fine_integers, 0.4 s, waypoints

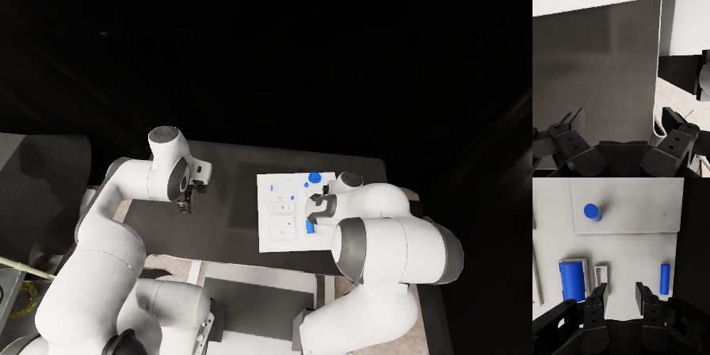R 403 -260 84, 0 0 -100, 14 -99 0, 33. L 327 250 316, -2 -1 -100, -100 0 2, 85. Camera -81 -23 1156, 53 4 -85, 10 -100 2
40325,-25952,8432,-31299,-2132,60,3306,32657,25026,31636,22136,-22036,-83,8498

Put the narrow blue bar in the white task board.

40437,-31170,7713,-31353,-2283,14,3306,32653,25026,31632,22135,-22036,-85,8500
